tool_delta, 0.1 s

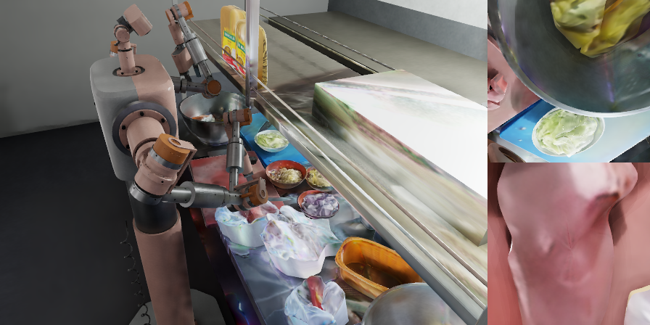R 18 881 1178, 27 96 7, 28 0 -96, 78. L -220 601 1538, 25 96 12, 29 -19 94, 78. Camera 962, 0 56 83, 100 0 0

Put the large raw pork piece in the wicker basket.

R497501513501500499499
